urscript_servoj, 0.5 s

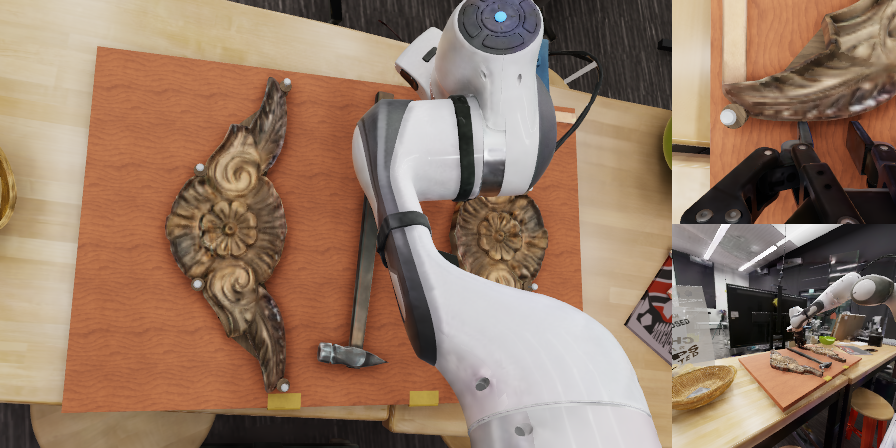R joints 5 23 -14 -96 -14 119 -87, 654 -155 54, -3 -32 -95, -100 8 0, 33. Camera 449 193 732, 12 -24 -96, -5 -97 24
servoj([0.0834, 0.3964, -0.2479, -1.6677, -0.2511, 2.0760, -1.5256])
rq_move(162)

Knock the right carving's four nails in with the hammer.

servoj([0.0689, 0.3824, -0.2328, -1.6869, -0.2545, 2.0825, -1.5303])
rq_move(160)
